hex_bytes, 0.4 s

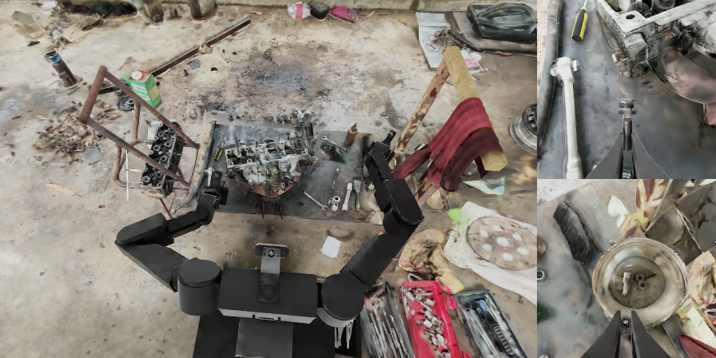R 512 1061 798, 35 83 44, 80 -1 -60, 8. L -191 1122 659, 15 67 73, 97 4 -23, 7. Camera 1205, 1 84 54, 100 -1 0

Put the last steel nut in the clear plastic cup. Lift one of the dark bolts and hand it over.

8558489487C182086AFFF7EF84D7AD78288B8BEFFF
